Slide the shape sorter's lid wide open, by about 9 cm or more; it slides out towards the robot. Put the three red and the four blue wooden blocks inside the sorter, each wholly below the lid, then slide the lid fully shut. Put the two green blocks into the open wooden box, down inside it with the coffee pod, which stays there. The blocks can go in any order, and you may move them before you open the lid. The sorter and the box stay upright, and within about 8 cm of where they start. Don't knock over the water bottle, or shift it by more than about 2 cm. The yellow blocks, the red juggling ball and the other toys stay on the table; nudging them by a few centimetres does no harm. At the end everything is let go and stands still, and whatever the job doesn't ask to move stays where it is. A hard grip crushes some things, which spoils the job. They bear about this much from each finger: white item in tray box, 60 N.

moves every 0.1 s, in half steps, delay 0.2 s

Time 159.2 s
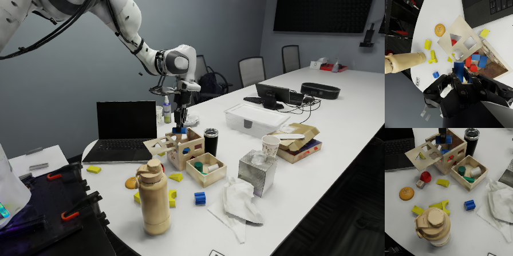C526 R486608461489595470521531593029e418485408

R518514541489506494490
R515502522490506497490
R513494508490506497490
R510490501490506497490
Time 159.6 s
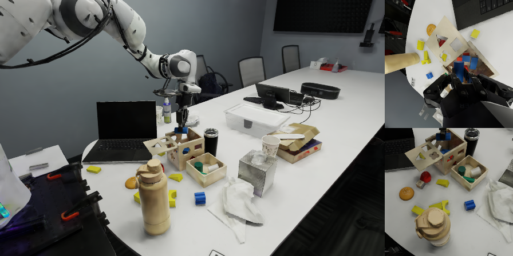C526 R487614471490594469521533592029e420497414

R506490499490506497490
R507492497490506497490
R507494497492506497490
R507498497495504495490
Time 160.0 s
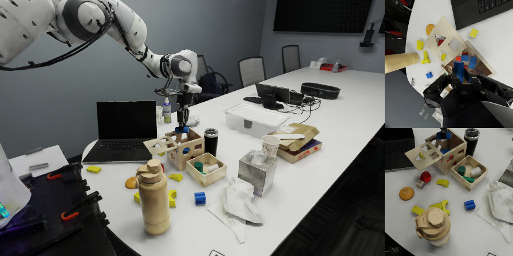C526 R488613472489594468521534592029e421499414

R507500497497500495490
R503500496
hold
hold
